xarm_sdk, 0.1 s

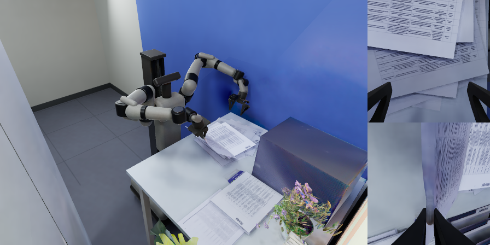R 416 -54 186, 3 34 -94, 4 94 34, 8. L 302 354 125, 2 -42 -91, -100 -4 -1, 87. Base. Camera 1096 -744 933, -64 53 -56, 64 77 0
right.set_servo_cartesian([415.5, -54.0, 186.2, 160.1, 0.6, 177.1])
right.set_gripper_position(78)
left.set_servo_cartesian([301.8, 353.8, 125.0, -179.5, -25.1, -88.0])
left.set_gripper_position(825)
base.move(0.0, 0.0, 0.0)

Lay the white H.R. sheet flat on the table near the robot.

right.set_servo_cartesian([418.2, -86.6, 182.2, 160.4, 0.4, 177.6])
right.set_gripper_position(0)
left.set_servo_cartesian([301.7, 353.9, 124.7, -179.6, -25.1, -88.0])
left.set_gripper_position(847)
